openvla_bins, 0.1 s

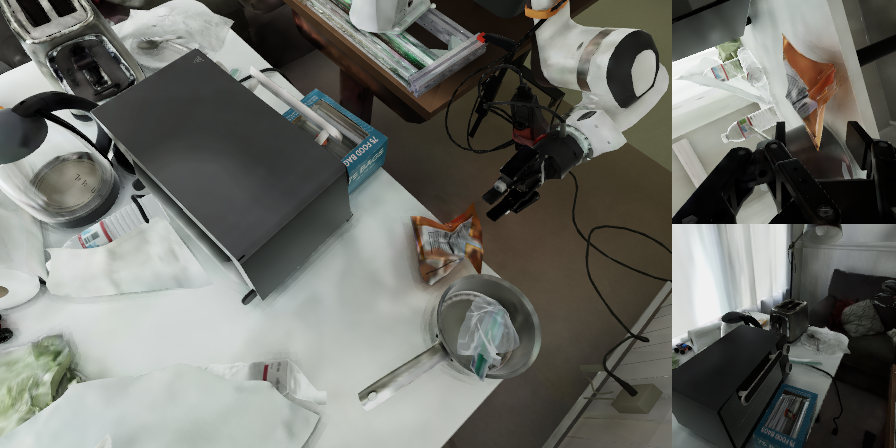R 273 -31 637, -77 64 3, 43 49 76, 53. Camera 623, 1 -45 -89

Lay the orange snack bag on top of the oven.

125 131 129 128 127 129 154
